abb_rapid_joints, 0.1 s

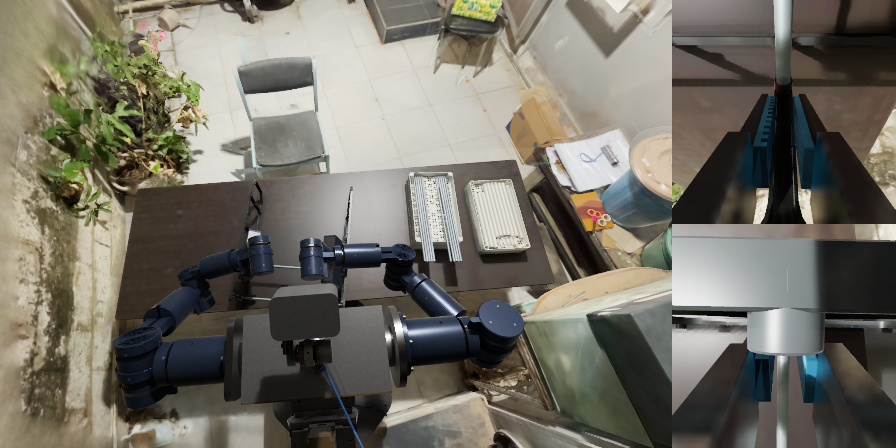R joints 153 -119 8 65 62 -117 8, 272 -83 118, -4 -31 -95, -99 13 -1, 11. L joints -121 -91 165 -107 -26 136 15, 329 285 118, 6 40 -91, -99 15 0, 11. Camera 1 -48 1277, 37 -2 -93, -8 -100 -1
T_ROB_R: MoveAbsJ [153.0,-119.3,8.1,64.7,61.7,-116.6,8.4], vmax, fine, tool0;
T_ROB_R: g_MoveTo 11.1;
T_ROB_L: MoveAbsJ [-120.9,-90.7,165.4,-106.7,-25.9,135.7,15.4], vmax, fine, tool0;
T_ROB_L: g_MoveTo 11.0;

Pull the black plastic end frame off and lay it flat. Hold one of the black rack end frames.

T_ROB_R: MoveAbsJ [152.6,-118.0,8.5,67.2,61.4,-116.7,8.7], vmax, fine, tool0;
T_ROB_R: g_MoveTo 0.0;
T_ROB_L: MoveAbsJ [-120.9,-90.7,165.3,-106.7,-25.8,135.9,15.7], vmax, fine, tool0;
T_ROB_L: g_MoveTo 0.0;
